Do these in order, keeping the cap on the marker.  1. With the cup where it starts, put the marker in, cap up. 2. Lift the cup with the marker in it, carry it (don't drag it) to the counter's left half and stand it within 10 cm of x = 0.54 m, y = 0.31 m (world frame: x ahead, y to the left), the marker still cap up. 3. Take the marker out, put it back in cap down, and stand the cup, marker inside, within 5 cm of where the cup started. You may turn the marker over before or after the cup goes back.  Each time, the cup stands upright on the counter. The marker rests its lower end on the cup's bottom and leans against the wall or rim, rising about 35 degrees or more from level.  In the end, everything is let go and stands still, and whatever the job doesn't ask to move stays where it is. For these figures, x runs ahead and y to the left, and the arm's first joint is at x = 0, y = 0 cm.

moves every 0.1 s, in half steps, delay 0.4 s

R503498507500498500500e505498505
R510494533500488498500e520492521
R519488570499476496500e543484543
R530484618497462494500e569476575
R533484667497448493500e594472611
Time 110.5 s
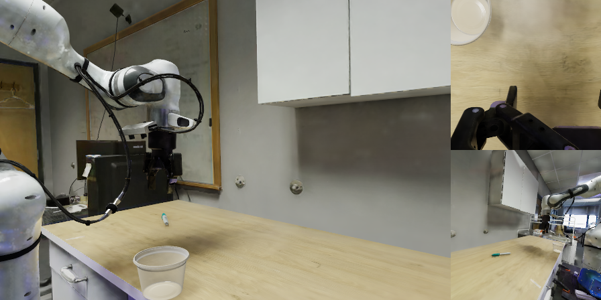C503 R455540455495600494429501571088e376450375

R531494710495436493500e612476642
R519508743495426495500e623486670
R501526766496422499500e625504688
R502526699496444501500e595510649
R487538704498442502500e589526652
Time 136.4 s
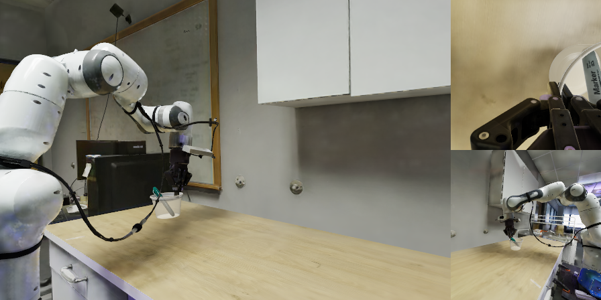C503 R454556534494598483444483419006e412462438

R499484514
R502482510
R499484508
R497488507
R497494505
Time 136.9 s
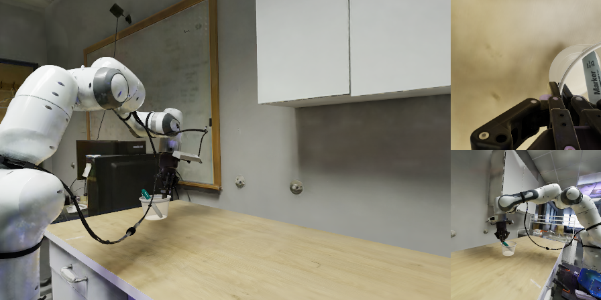C503 R439561548491598483451481415006e411469447

hold
hold
hold
hold
hold
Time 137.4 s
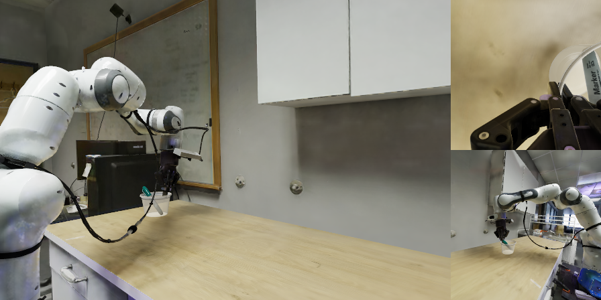C503 R440558549490598483451480415006e411470448

hold
hold
R502514500
R500532500
R500546500
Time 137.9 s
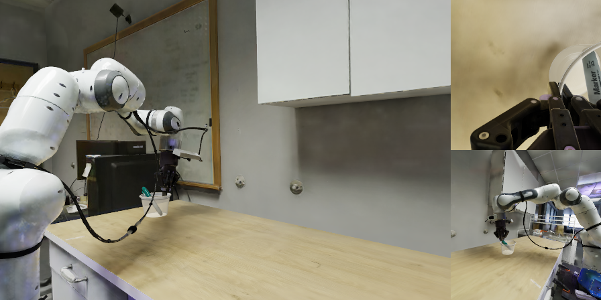C503 R439559550490598483451480415006e411470449

R500558500
R500554502
R500546502
R500530502
R500520500
R500512500
R500508500
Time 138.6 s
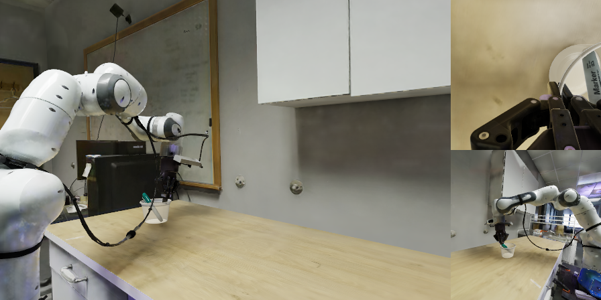C503 R439566549490598481450479416006e412472450

R500508500506500499526
R500508500506500499526
R500508500506500499525
R499506496504500499516
R499500492502498500508
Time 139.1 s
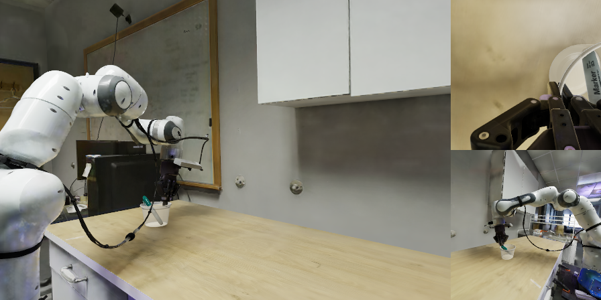C503 R439568550490598481450478416006e412473451

R499494492
R499492494
R499494496
hold
hold
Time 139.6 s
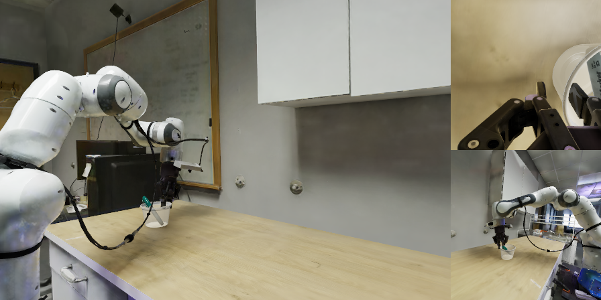C503 R440570550490598483450480416032e412473451

hold
hold
R503480506505500503500
R503460507511502504500
R500442502518504511500
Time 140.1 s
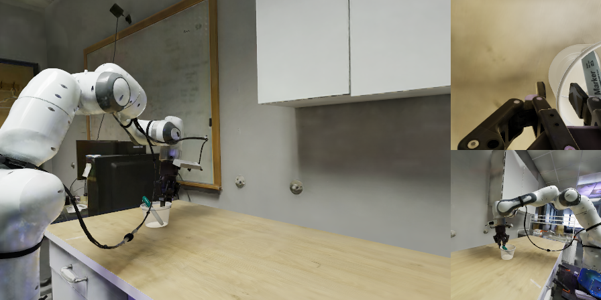C503 R439569549490598483450481415032e411471449

R497432493525504516500
R487444472530506521500
R477460455533506526500
R471478444531506527500
R471490440527504525500
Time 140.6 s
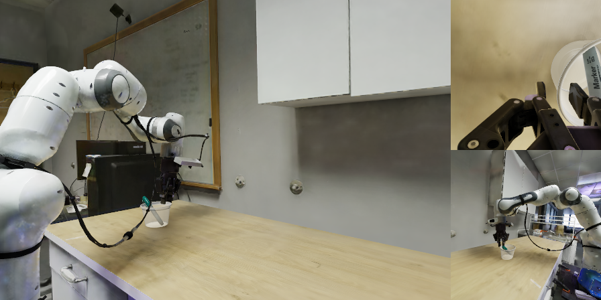C503 R440564551488599489450485415032e411469447

R472494446524504522500
R475496462517502515500
R478496470514502512500
R480494477512500510500
R480492481512500510500
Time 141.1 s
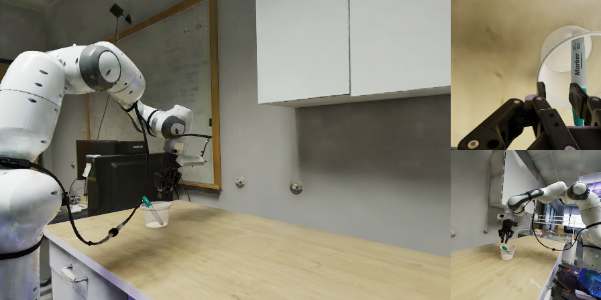C503 R438558546472595510448494415032e411459434

R483492483514502512500
R487492486512502508500
R488492488510500508500
R488492488510500508500
R489492494507500507500
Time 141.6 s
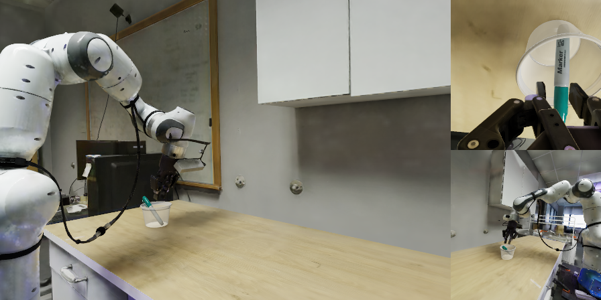C503 R435558540465592519447497415032e409455427

R491492498505500503500
R494492501
R493492505
R493492505
R495494505
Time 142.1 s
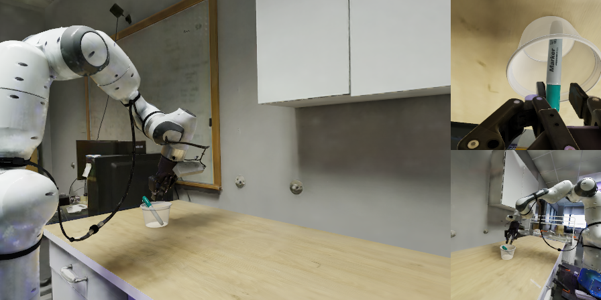C503 R434558538461589524446499416032e409453423

R497494505
R499496504
hold
hold
hold
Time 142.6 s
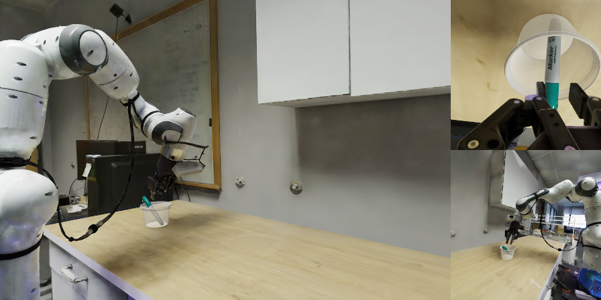C503 R433557537461589524446500416032e408453423

R494518503503502504500
R486538503503504506500
R480560504503504506500
R476576504
R481570508
R485560509
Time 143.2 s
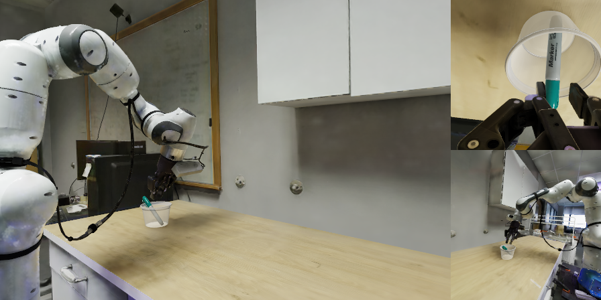C503 R432557538460588525446500416032e408453423

R492542510
R496528509
R498518509
R498512509
R497512507
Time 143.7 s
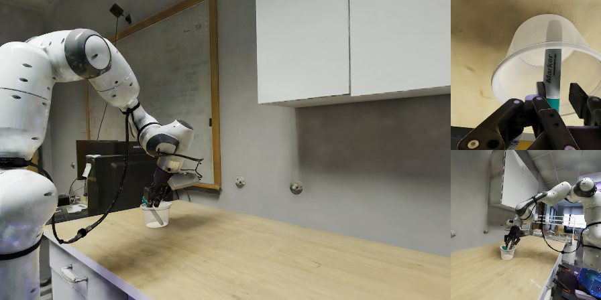C503 R429567538458587527445500417032e409454425

R497512507
R497512507
R499508506
R501504504500500500468
R503500504500500500468
R505498503500500500470
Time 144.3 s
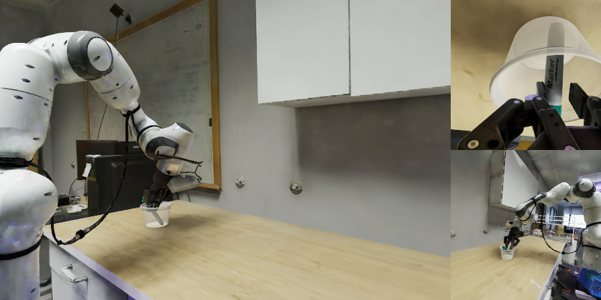C503 R428569539459587527445500417032e410455426

R505496503500500500479
R503498504500500502481
R500498502500500502481
R500500500500500502481
hold
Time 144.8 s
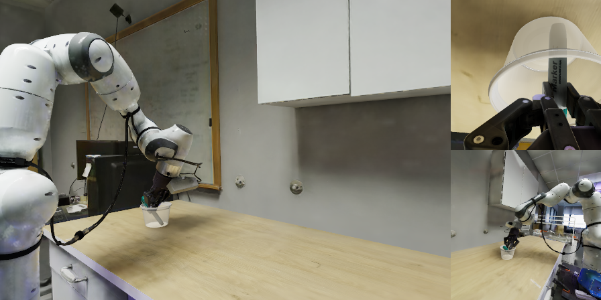C503 R428570539459587527445500417019e410455427

hold
hold
hold
R494478501497500496490
R491458504494500491490
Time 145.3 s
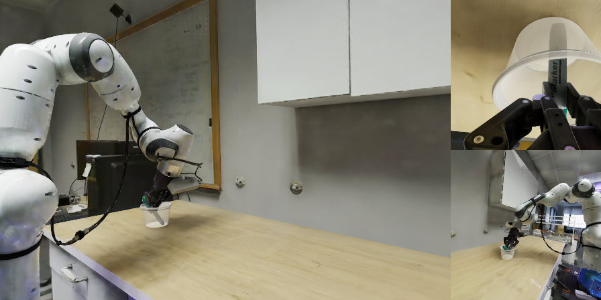C503 R428570539459587528445500417019e410455427

R490436502487500482490
R491422496479500473490
R500422488473502464490
R507428482470504459490
R516448479469504455490
R524464477469506453490
R530476478469506453490
R535480479469506453490
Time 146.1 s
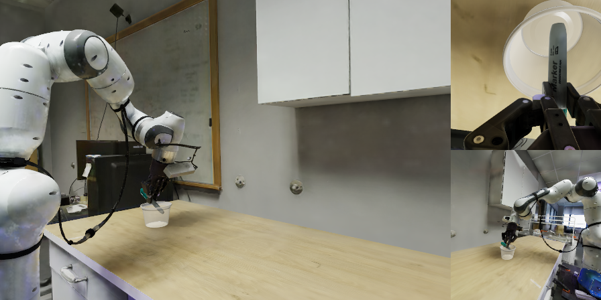C503 R427562542467592521446500416019e407454426

R536484483469506453490
R535488489471506455490
R528492497479506465490
R527494501479506463490
R528494499476506460490
